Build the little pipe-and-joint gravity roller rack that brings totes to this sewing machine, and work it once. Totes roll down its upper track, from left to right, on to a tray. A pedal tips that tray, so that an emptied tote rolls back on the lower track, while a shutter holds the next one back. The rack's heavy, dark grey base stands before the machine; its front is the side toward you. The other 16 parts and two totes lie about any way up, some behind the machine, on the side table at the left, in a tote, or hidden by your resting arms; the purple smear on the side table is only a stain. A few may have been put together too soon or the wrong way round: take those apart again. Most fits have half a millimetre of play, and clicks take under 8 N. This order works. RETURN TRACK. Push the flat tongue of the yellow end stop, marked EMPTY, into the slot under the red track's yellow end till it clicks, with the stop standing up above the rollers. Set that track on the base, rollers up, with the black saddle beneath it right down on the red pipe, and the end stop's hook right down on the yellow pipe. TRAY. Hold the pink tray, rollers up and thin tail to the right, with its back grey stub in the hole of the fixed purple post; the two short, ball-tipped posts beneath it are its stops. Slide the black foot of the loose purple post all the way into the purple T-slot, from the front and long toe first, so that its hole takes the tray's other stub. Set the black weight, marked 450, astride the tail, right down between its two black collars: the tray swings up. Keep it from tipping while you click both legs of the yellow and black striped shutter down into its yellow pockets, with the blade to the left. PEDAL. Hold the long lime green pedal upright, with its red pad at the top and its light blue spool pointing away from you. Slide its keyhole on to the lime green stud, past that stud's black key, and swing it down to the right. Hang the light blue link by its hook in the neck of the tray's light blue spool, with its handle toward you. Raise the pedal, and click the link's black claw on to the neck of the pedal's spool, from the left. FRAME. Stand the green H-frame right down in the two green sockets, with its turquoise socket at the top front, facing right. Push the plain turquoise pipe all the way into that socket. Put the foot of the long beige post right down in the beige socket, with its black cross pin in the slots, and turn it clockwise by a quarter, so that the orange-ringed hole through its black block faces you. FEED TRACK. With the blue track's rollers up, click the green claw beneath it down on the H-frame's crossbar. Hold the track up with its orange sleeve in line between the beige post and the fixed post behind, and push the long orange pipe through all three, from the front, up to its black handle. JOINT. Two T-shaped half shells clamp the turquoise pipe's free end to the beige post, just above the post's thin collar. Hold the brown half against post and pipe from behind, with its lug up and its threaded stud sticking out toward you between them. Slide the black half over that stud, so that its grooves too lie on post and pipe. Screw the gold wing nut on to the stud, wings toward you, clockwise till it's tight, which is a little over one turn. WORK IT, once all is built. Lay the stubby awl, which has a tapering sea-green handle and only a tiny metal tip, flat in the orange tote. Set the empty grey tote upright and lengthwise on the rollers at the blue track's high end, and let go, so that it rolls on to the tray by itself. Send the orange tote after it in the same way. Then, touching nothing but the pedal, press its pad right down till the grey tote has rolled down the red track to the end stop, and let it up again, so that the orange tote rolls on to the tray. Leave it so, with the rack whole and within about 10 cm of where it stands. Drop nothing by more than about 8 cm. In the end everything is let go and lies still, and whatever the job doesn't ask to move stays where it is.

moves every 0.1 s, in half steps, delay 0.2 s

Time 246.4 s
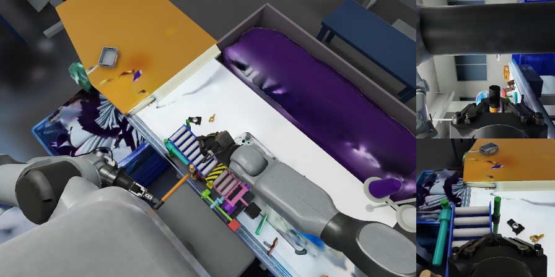C570 R489734336450572548570500572003e581637237 L461748278587499451501600500019e358669284

hold
R503500500
hold
hold
hold
hold
R498500501
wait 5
L505500503
L509500508498502501490
L511500509e506500529
L509500511e506496534
L508502509
L508502509
L508502512
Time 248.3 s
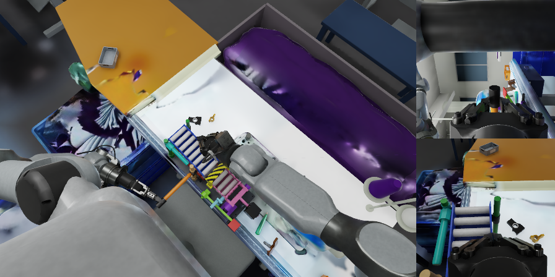C570 R489734336450572548570500572003e581637237 L463748280587499451501600499019e359669288

L509502513e506498526
L508502512e505496530
L506502510
L509502513
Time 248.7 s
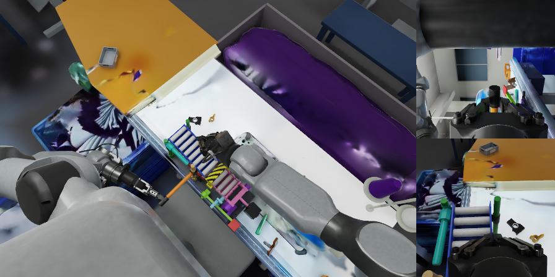C570 R489734336450572548570500572003e581637237 L465748281587499451501600499020e359670290

L509502513
L509502513
L509500513e507498523
L509500513e508496528
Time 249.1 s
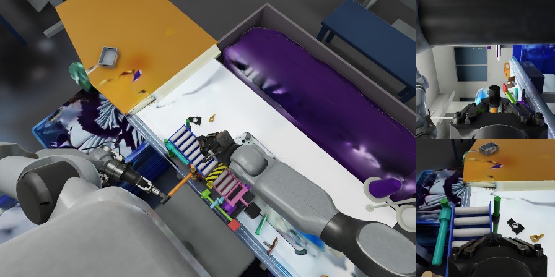C570 R489734336450572548570500572003e581637237 L466748283587499450501600499020e360670293

L506502510
L509502511
L509502513
L510502515
